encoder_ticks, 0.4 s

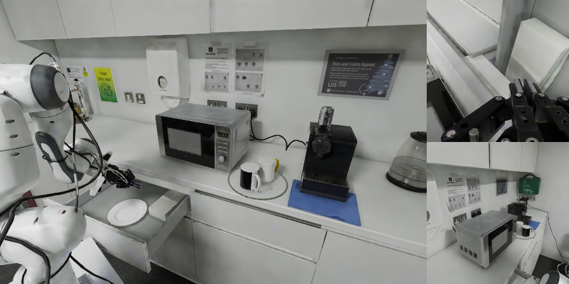R joints 51 14 5 -136 -67 118 71, 401 272 -16, 62 -52 -59, -28 56 -78, 8. Camera 38 -539 580, 67 61 -42, 67 -74 -1
2623,2204,2103,498,1291,3395,2850,8

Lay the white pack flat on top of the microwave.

2621,2319,2109,597,1295,3408,2762,8
